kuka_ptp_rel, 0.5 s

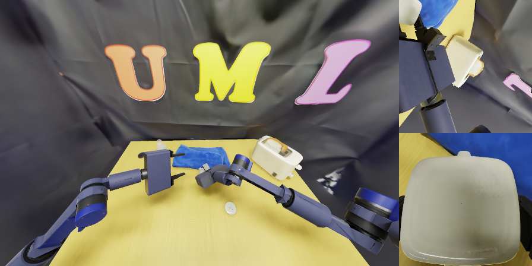R joints 4 81 26 -84 25 66 35, 711 -28 66, 55 32 -77, 50 -87 0, 57. L joints 12 79 -47 -107 -36 53 -117, 653 78 234, 53 -76 -37, 58 0 82, 82. Base. Camera 359 -1 651, 78 0 -63, 0 -100 0

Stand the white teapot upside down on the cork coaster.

R: PTP_REL {A1 -0.27, A2 0.12, A3 -0.06, A4 0.28, A5 -0.41, A6 -0.68, A7 -0.04}
R: GRIP(43.4)
L: GRIP(82.0)
